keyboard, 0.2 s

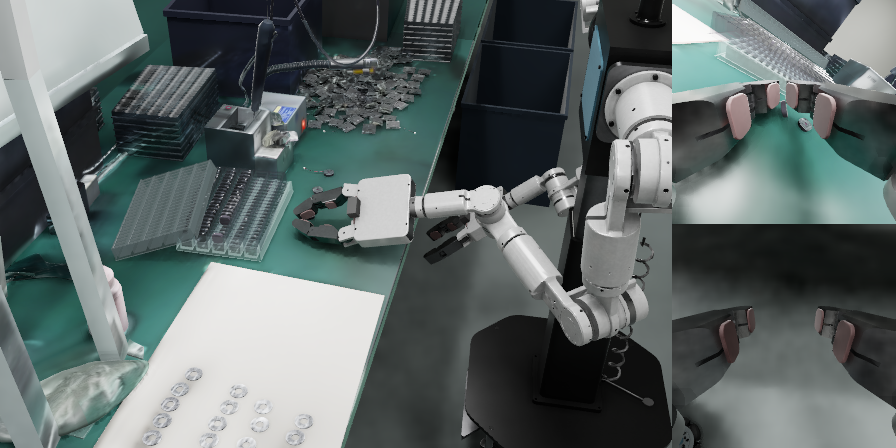R 296 1583 2096, -73 67 14, 18 0 98, 101. L -91 1131 1601, -92 31 25, 9 -46 88, 20. Base. Camera 1165, 0 58 81, 100 0 0

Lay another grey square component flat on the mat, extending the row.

L> z7
